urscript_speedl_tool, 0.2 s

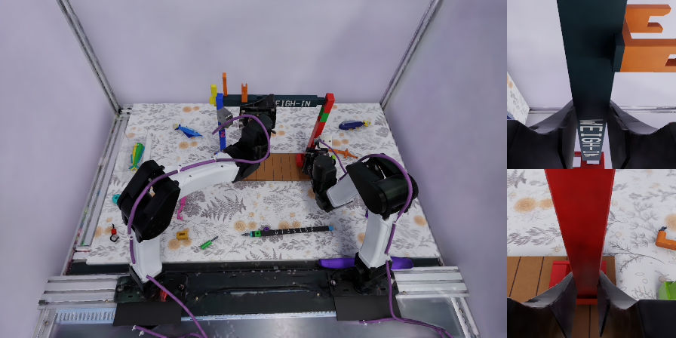R 222 833 640, -3 20 98, 100 6 2, 20. L 58 585 646, -3 0 100, 1 -100 0, 28. Camera 899, 2 82 57, 100 -2 0

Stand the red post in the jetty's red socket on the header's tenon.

speedl(in_tool([0.000, 0.000, 0.000, 0.00, 0.00, 0.00]), a=5) # right
rq_move(255) # right
speedl(in_tool([0.000, 0.003, -0.004, -0.01, -0.04, -0.03]), a=5) # left
rq_move(255) # left
